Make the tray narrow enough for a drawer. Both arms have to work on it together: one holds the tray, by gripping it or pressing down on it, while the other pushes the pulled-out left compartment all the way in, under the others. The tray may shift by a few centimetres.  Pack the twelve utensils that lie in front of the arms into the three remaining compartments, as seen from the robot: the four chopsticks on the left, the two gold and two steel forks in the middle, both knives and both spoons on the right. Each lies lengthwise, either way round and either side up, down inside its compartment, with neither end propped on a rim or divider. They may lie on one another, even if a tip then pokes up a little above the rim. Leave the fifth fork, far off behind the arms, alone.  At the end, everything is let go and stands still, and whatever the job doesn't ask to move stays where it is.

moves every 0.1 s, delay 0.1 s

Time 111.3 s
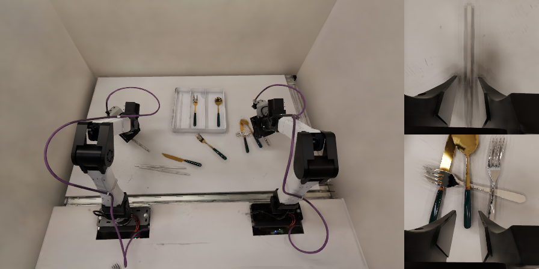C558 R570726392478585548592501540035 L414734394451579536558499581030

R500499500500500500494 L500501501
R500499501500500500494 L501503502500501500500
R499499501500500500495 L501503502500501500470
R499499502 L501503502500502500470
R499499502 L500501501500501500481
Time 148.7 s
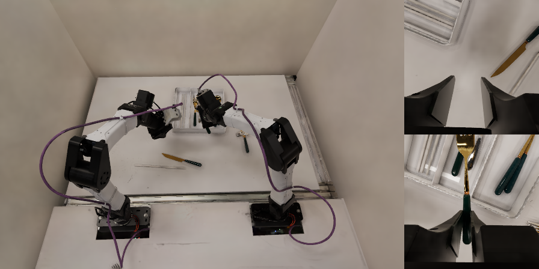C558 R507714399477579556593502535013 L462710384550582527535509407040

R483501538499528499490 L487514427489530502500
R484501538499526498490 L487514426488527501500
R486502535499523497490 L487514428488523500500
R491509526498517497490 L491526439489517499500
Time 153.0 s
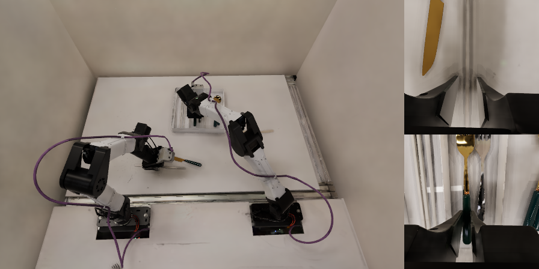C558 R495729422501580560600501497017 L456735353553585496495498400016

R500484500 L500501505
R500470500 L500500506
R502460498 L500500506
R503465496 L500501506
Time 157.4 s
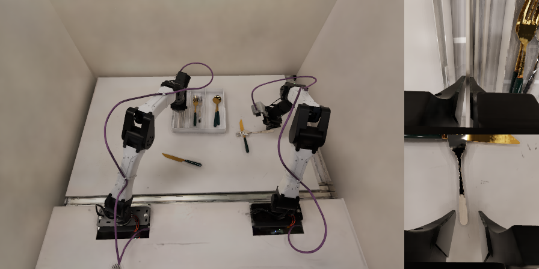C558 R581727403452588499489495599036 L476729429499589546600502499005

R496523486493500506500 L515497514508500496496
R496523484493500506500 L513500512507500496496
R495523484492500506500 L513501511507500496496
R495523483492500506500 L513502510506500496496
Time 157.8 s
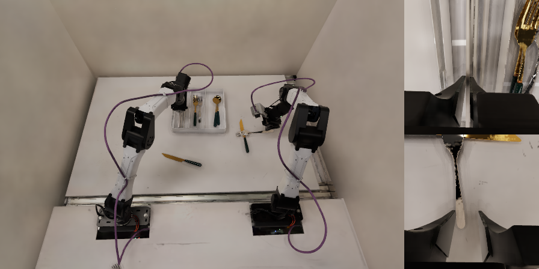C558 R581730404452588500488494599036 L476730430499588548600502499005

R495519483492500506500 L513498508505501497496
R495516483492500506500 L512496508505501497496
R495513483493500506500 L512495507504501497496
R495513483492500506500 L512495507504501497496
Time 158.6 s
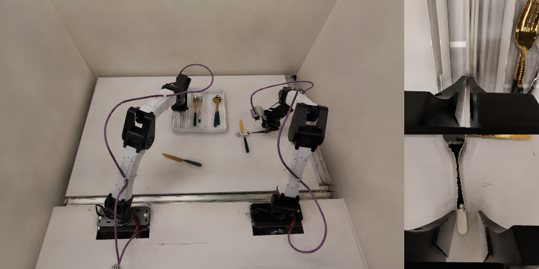C558 R581735403451587497488497599036 L477732431499587550600501499005

R495501492497500504500 L508495506503500497496
R495500494497500502500 L505495505503500498496
R496500496 L502496504
R498500498 L501496503
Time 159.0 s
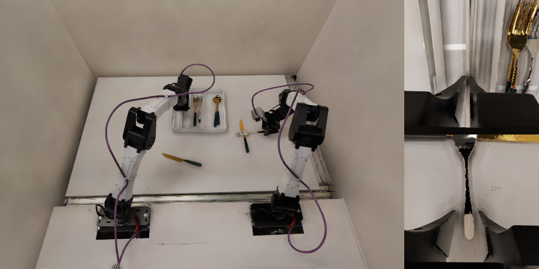C558 R581735400448585494488500599036 L479731432501586552600500499005

L500496502
L500497501
L500497500
L499497500
L499497500
L499497500
L499497500
L499497500
L499497500
L499498500
L499498500
R501501502 L499497500500500500514
R501501503500499500500 L499497500500500500508
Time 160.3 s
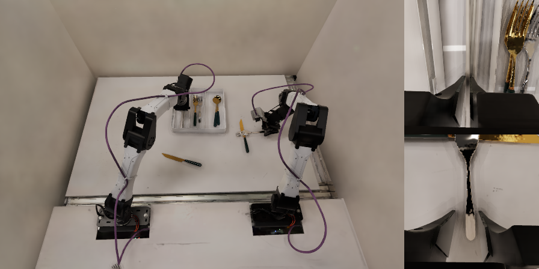C558 R580735400448585494488500599036 L479731433501585552600499499005

R501501504500499500464 L499490500500500500506
R501501504500499500464 L499483500
R500501503500499500476 L499469500
R501501502500499499488 L500455501
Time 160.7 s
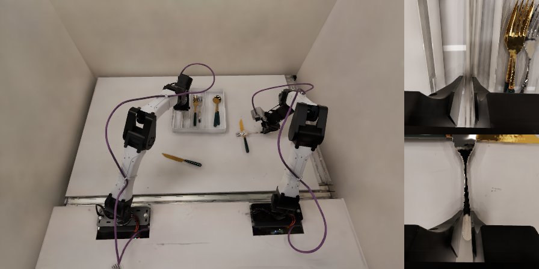C558 R580735400448585494488500599013 L479731432501585552600499499013

R501501502500499499488 L499455500
R501501502500499499488 L498461496
R501500502 L495472491496500502500
R501488502 L494483489495501502500
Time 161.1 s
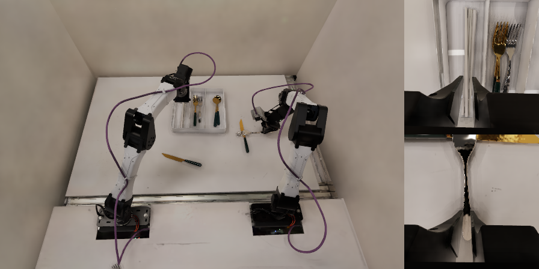C558 R580735400447585493488501599013 L481717435503583556600497499013

R501477502 L495492490496501502500
R501463502 L496505484495505502522
R500450502 L497507480496509501522
R499447501 L498504479498511501516
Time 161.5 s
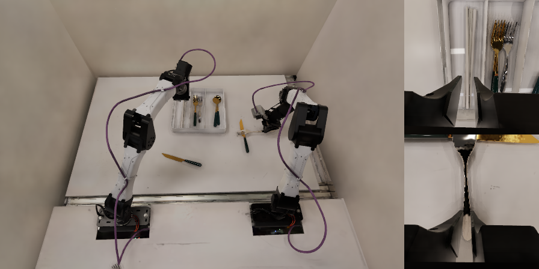C558 R581732401448585492488503599013 L480714433503585553600498498026

R494442500502502500490 L502492480503517498500
R488438500503505500490 L506483481507522495500
R488445500503506500490 L507482485507520495500
R476452503504512501490 L509484484508523495500
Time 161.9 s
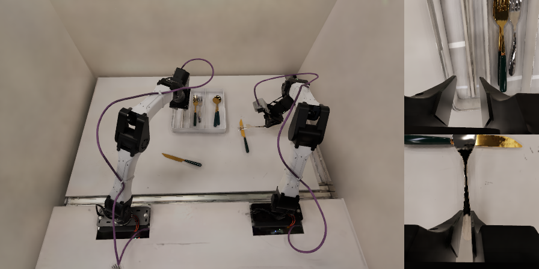C558 R581722402448585491490504599013 L479717423510587548599497485034

R467461506503519501490 L510488483508525495500
R457470510503525502490 L508495473506529496500
R451475515504529503490 L509494470506531495500
R450478519505531504490 L510491471508532494500
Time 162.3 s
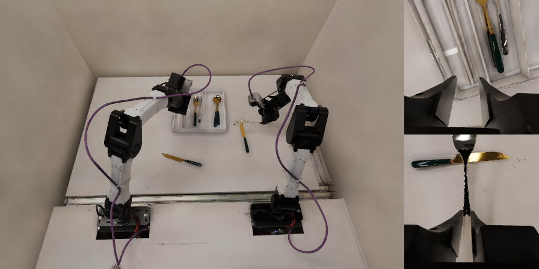C558 R572716402450586496504507600013 L480716415524585547593494465034

R452479524507533505490 L510490471508532493500
R453479526508534505490 L510491471508532493500
R454478527508534504490 L510492470507533494500
R454476528509534503490 L509494468507533494500
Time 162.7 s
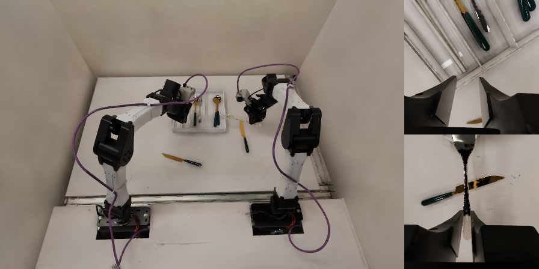C558 R560716402450586505527510596013 L482715406539582543582491443034

R456476529509535503490 L509496466506533494500
R457476529509535503490 L508497465506533494500
R458475530510535503490 L508497464506533494500
R458474530510535503490 L508497463506533493500
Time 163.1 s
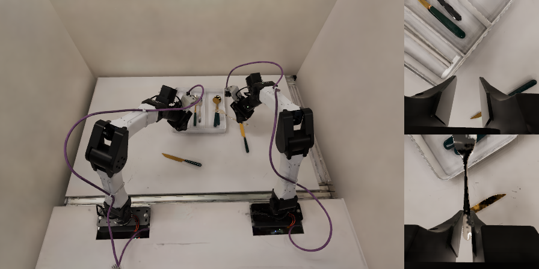C558 R545717406456588518555511582013 L484714395555578531559490420034

R457474530510535503490 L507497461505533493500
R457475531510535504490 L507497460504533493500
R456475534510536504490 L506499458503533494500
R456477536511536504490 L504501454502533495500
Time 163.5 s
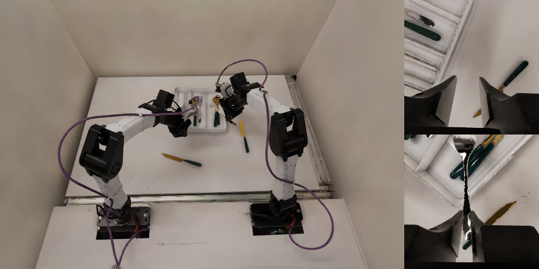C558 R534716408464589528574510566013 L486713387565573521538493408034

R456480535510536504490 L503503452501533495500
R456480533509536504490 L503503449500534495500
R456478532509536504490 L504503448500534495500
R458478529508536504490 L504505446499534495500
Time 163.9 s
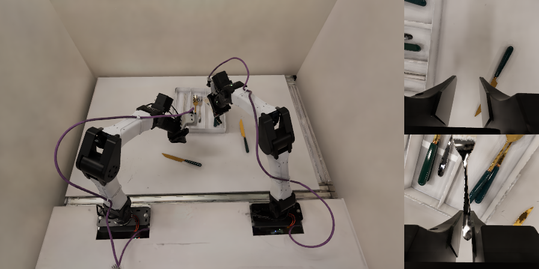C558 R518716414475588539591508540013 L487712377571570504508498400034

R460480525507536503490 L504507445499533495500
R466487520506532503490 L503514452498528495500
R472494517506529502490 L502522459497522495500
R486507511505522502490 L501531469496515496500
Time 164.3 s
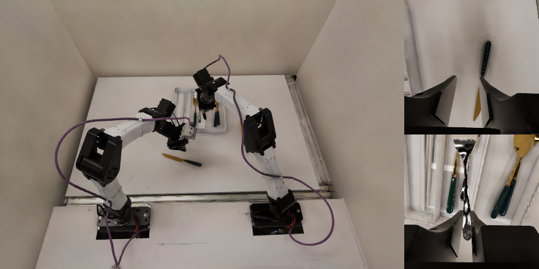C558 R505715419485588546598508516013 L488714368572569489483501401034

R495513511506516501490 L501536477495510497500
R499513511507511502490 L503537485496507497500
R498507514509507502490 L504532489496505497500
R494502517511505503490 L504528490496504497500
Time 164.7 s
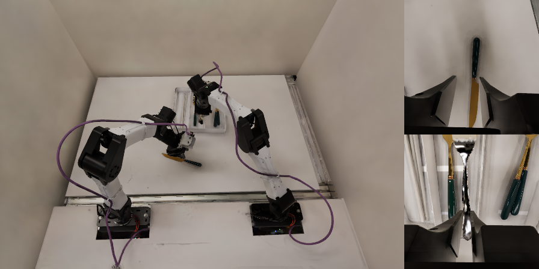C558 R503723418494590544600506501013 L488721362571568482474501403034

R493497519512504504490 L505523490496504497500
R492496518511503504490 L504522490496504498500
R493495517511503504490 L503521488495503498500
R493493516510503503490 L503520487494503498500
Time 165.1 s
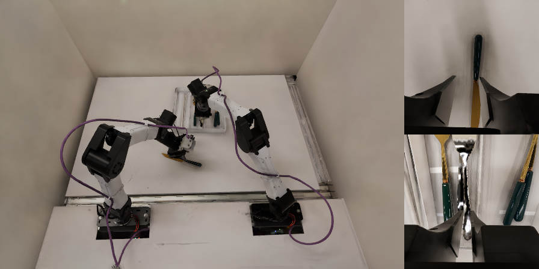C558 R503728418495589545600506499013 L488728363571568482473503404034

R494495515509503503490 L502519486494503498500
R494493513508502503490 L502517487494503499500
R495495512508502502490 L502517486494503499500
R495497512508502502490 L502517486494503499500
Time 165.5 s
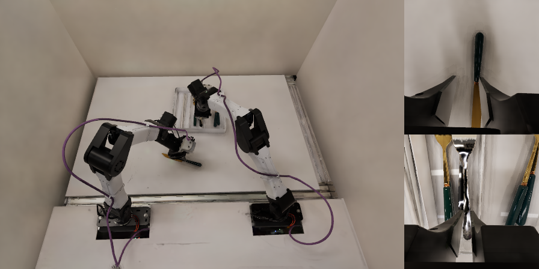C558 R503729419495588546600507498013 L488730363571568483473504404034

R496496511507502502490 L501515485493503499500
R496496510507502502490 L501514484493503499500
R496494509506502502490 L501511485493503499500
R496494509506502501490 L501510485493503499500
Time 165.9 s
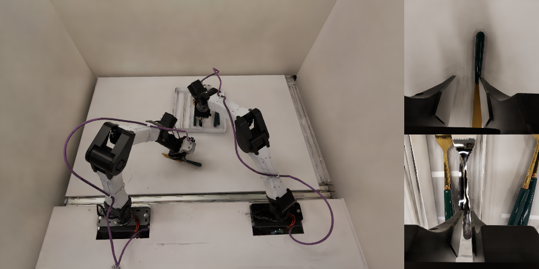C558 R502730420494588548600508498013 L488732364572568483473504404034

R497493508506502501490 L500510484493503499500
R497493508506502501490 L500510484493503499500
R497493508506502501490 L500510485494503500500
R497492506505501501490 L499507489495502500500
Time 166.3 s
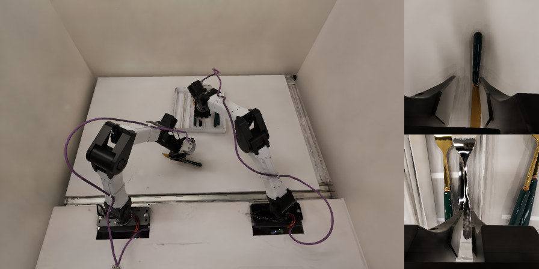C558 R502731421494587548600508498013 L489733363572567481472503404034

R497491505504501501490 L500501494497501500500
R497491504503500501490 L499501496
R498491503 L498501497
R498492503 L498500498
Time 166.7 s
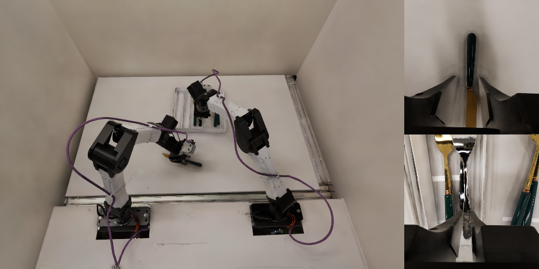C558 R502731421495586551600508497013 L489734360572565477470499404034

R498492502 L498500499
R499492502
R499493502
R499493501
R499493501
R499493501
R499493501
R499494501
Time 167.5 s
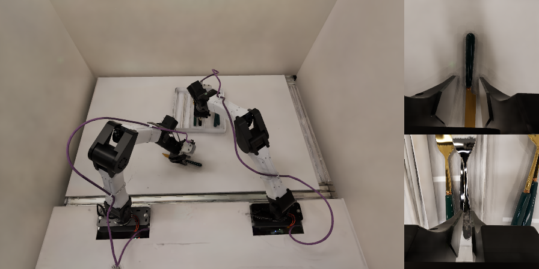C558 R502731422495586551600508497013 L489734360572565477470499404034

R499495501
R499497501
hold
hold
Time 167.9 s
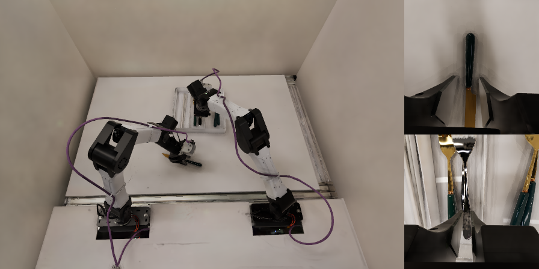C558 R502729422494585552600509497013 L489734360572565477470499405034

hold
R500500500500500501514
R500499500500500501508
R499493500500500501507
R500487499
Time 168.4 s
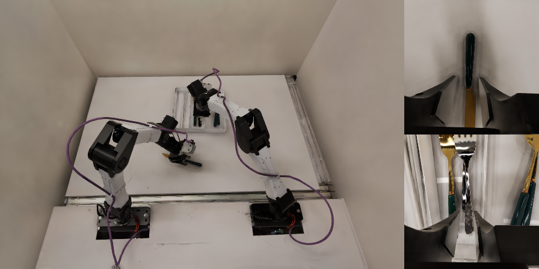C558 R501729422494585552600509497022 L489734360572565477470499405034

R500473499 L500500500500500500466
R501461498 L500500500500500500466
R503465496 L500501501500500500478
R505474492496500498500 L500501502501500500492
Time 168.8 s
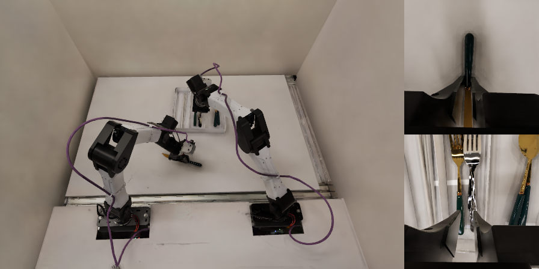C558 R500722424493583555599511497021 L489734359572565476470498405010

R508486488494500496500 L501500502501500500492
R509498487493500496500 L500499502501500500492
R509506488494500496500 L500498502
R519516482493499495524 L500484502
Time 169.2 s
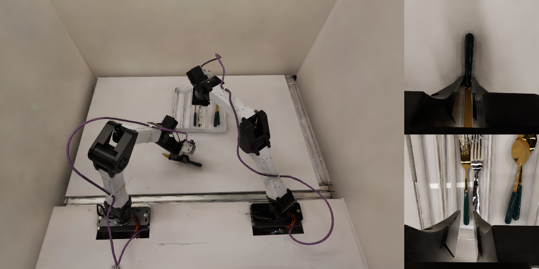C558 R499710425491582557599513497021 L489734359572565476470498405010

R528516478494499495524 L501469502
R534513475495498495518 L501456503
R536504480499498498500 L505443509504498497492
R537501484501497499500 L507437512505495496492
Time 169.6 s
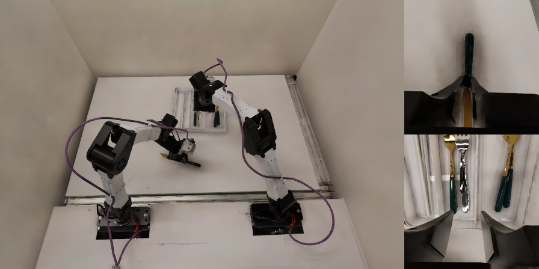C558 R505713417495586551600507498044 L488732358570567474471493405010

R541505485 L507438512503493496492
R532508491 L505453509501494498492
R531511489498497499500 L508467517500488497492
R532513485498496499500 L511479525500481497492
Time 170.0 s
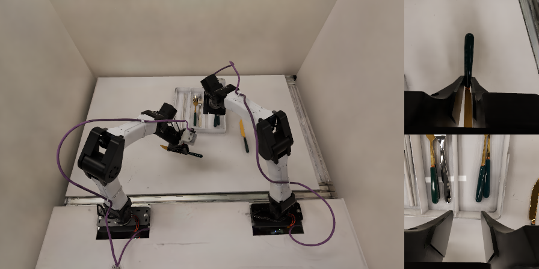C558 R517710412495584554600506499044 L489715362572566479474498403010

R539516477496496498500 L515484535500475496492
R543513475497496498500 L519484546503471495492
R542508478498496499500 L521484550505470494492
R541510478498495499500 L522485551505469494492
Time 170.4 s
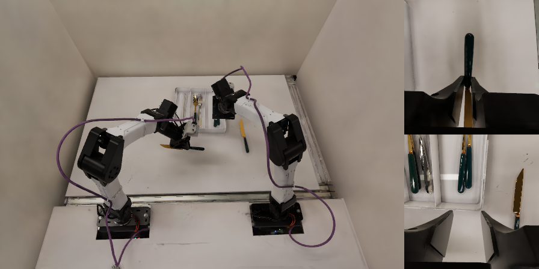C558 R526711406496585553600504502044 L491714367573567489491493401010

R540512477497495498500 L523487551505469493492
R541514476497495498500 L524489550504468493492
R541515475496495498500 L525491551504468493492
R541515474496495498500 L525491552504468494492
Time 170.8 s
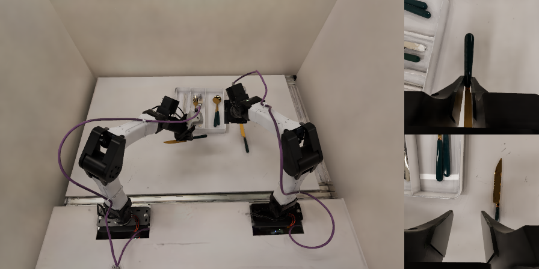C558 R540710399496584555600503504044 L495713380573567514523494403010

R540515475496495499500 L525487554506468493492
R538516474496496499500 L526480558508468492492
R531519478495496499500 L526475560509468491492
R523521482495496500500 L526473561510467491492
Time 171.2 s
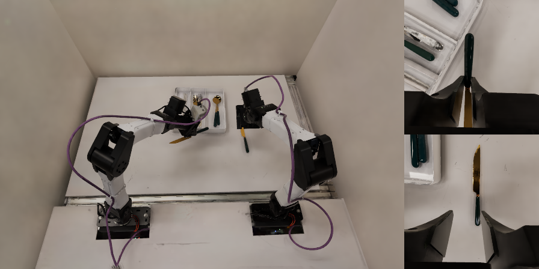C558 R553710393496583555600501506044 L498717390565569531549493413010

R512523488495496500500 L526474560509467491492
R506525491495497501500 L525475558509467491492
R503525494495498501500 L524475557509467491492
R502524495496499501500 L523475556509467491492
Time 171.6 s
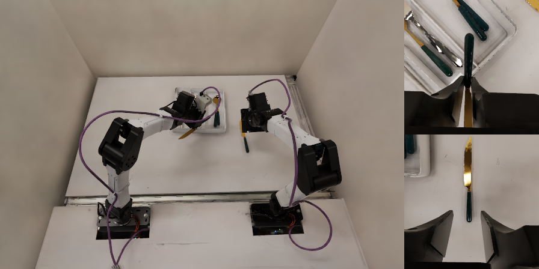C558 R557712390496583555600500508044 L503717403554569549571494430010

R502525495495499501500 L522474556509467491492
R503526494495499501500 L521475554509467492492
R503527494494499501500 L519477551508467493492
R503528494494499501500 L516480548506466494492
